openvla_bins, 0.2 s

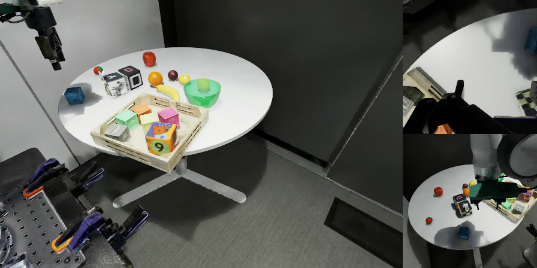R -467 -229 674, 0 78 63, -34 -59 73, 80. Camera 480, -2 -75 -67

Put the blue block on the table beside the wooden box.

117 126 147 129 133 131 233
